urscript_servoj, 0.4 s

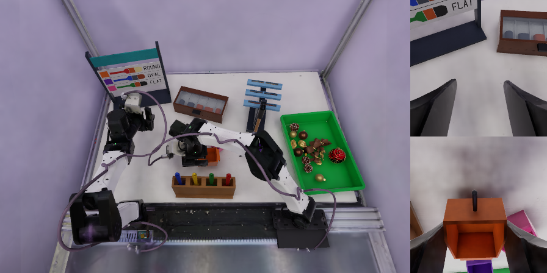R joints 58 133 112 -64 1 -36, 251 65 51, 4 8 -100, 100 8 5, 66. L joints 4 68 36 13 15 5, 379 291 194, 93 -19 -30, -21 -98 0, 64. Camera -157 29 973, 48 2 -88, 0 -100 -3
servoj([1.0207, 2.3149, 1.9571, -1.1148, 0.0222, -0.6294]) # right
rq_move(63) # right
servoj([0.0655, 1.1783, 0.6358, 0.2317, 0.2661, 0.0852]) # left
rq_move(69) # left

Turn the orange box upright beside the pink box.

servoj([1.0236, 2.3414, 1.9171, -1.1308, 0.0322, -0.6333]) # right
rq_move(182) # right
rq_move(67) # left
